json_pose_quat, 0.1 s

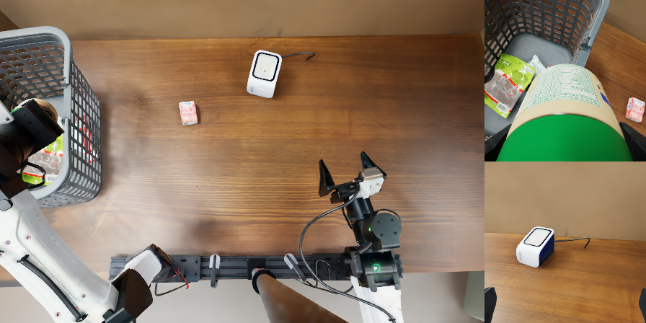R 244 -212 192, 98 18 -4, 18 -98 -3, 104. L 259 410 397, 65 29 -70, 50 -86 11, 67. Camera 26 33 893, 30 0 -95, -1 -100 0
{"right": {"position": [0.244, -0.212, 0.192], "rotation": [0.074, -0.718, -0.056, -0.690], "gripper": 0.104}, "left": {"position": [0.259, 0.410, 0.397], "rotation": [0.052, -0.886, -0.258, -0.383], "gripper": 0.067}}

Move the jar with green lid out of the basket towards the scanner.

{"right": {"rotation": [0.074, -0.717, -0.056, -0.690]}, "left": {"position": [0.257, 0.376, 0.383], "rotation": [0.039, -0.905, -0.215, -0.365], "gripper": 0.062}}
